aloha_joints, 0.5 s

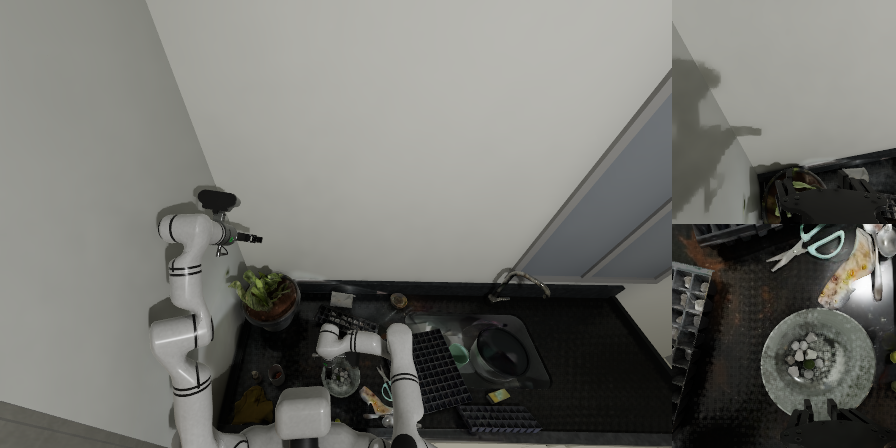R joints 78 97 -144 -81 -102 -79 354, 286 -34 88, 1 1 -100, -100 5 -1, 23. L joints -125 -57 86 1 143 99 -170, 523 225 592, 61 -7 -79, -16 -99 -3, 62. Camera -53 -57 1255, 70 1 -72, 2 -100 1
[-2.187, -0.995, 1.507, 0.011, 2.501, 1.733, -2.965, 1.00, 1.369, 1.695, -2.508, -1.410, -1.773, -1.385, 6.180, 0.38]

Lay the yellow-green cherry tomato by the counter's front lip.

[-2.187, -0.995, 1.507, 0.011, 2.501, 1.733, -2.965, 1.00, 1.310, 1.705, -2.488, -1.408, -1.812, -1.406, 6.250, 0.37]
